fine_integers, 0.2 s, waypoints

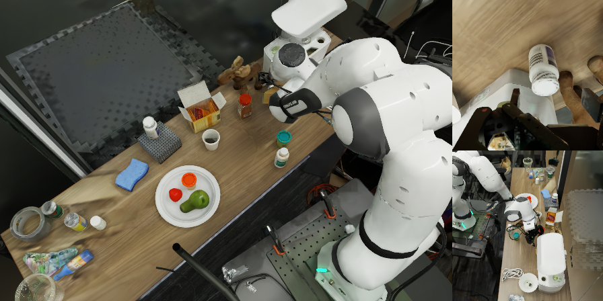R 616 -149 114, 36 -23 -90, 54 84 0, 72. Camera 55 379 1046, 40 -23 -89, -50 -87 -1
61605,-14933,11442,7629,26041,-1765,7242

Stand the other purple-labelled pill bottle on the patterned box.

61863,-15400,11177,7537,26058,-1758,7275
